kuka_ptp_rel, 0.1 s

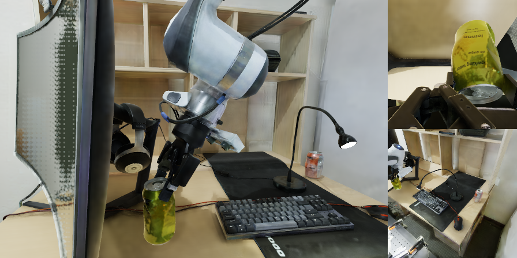R joints 28 14 12 -129 48 146 -106, 398 421 162, -14 48 -87, -97 -26 1, 64. Camera 23 414 351, 97 -16 -15, -16 -99 1

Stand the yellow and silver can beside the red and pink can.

GRIP(64.1)
